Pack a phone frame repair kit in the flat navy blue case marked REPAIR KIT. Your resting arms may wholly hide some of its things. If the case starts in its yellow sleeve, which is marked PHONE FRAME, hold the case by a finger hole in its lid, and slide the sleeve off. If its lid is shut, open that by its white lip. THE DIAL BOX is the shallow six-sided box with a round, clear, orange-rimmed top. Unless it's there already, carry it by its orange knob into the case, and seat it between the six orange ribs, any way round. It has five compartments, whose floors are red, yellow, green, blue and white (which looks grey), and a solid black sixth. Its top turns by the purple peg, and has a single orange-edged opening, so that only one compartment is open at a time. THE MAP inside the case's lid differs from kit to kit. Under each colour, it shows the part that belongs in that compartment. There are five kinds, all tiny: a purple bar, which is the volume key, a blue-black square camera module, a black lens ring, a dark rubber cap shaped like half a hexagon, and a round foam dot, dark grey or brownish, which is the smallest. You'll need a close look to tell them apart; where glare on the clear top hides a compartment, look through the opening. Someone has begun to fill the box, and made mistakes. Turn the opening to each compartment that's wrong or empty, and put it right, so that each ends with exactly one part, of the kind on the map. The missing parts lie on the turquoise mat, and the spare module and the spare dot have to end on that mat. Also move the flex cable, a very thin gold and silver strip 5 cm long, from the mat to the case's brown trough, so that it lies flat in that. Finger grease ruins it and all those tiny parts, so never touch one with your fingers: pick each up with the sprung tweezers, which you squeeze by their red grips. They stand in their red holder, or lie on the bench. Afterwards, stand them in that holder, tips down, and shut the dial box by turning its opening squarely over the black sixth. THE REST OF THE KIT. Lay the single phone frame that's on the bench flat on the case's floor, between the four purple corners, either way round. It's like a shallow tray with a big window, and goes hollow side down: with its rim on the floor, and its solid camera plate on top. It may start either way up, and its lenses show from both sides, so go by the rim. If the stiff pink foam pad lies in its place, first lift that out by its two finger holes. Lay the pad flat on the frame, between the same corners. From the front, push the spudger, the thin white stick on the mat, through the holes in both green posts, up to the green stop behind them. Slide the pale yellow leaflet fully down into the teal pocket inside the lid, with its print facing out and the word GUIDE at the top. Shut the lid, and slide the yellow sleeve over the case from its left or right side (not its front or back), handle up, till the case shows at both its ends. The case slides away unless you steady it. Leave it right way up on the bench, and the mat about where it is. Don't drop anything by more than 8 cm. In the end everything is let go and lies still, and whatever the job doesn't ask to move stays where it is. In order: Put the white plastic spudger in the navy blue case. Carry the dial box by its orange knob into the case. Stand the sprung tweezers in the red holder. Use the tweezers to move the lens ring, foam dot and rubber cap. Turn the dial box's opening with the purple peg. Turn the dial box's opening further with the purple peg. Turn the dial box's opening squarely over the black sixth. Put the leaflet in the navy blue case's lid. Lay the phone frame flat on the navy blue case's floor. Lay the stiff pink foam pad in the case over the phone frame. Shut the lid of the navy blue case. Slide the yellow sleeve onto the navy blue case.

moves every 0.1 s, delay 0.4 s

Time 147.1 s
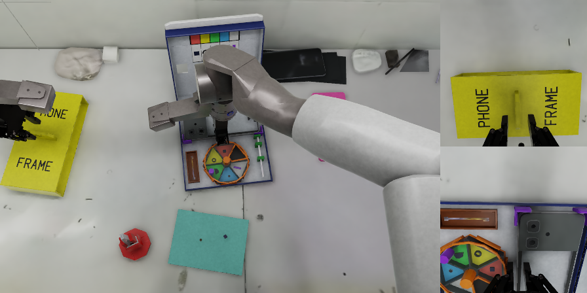C571 R503712331501600501488499599014e560615282 L406693327522597498486501401028e383600251

R537493506500502498510
R536494506500501498500
R536494507501502498500
R537495507501502497500
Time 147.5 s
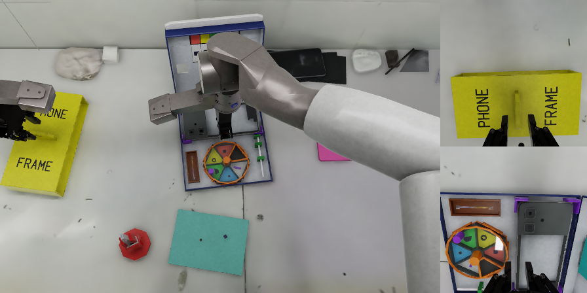C571 R507704331501600500489500599023e564610282 L406693327522597498486501401028e383600251

R537496507501502498500
R536496506500502498500
R537497506501502498500
R536498506501502498500
